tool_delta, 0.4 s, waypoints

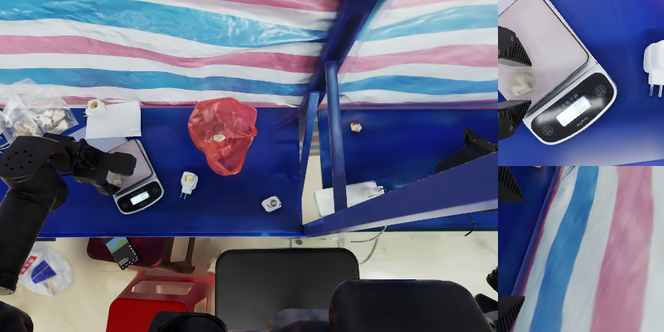R 596 793 311, -32 58 75, 92 2 38, 108. L -370 892 176, 0 100 1, -18 0 -98, 43. Camera 951, 0 97 23, 100 0 0

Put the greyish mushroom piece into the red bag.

L500500504500500500485
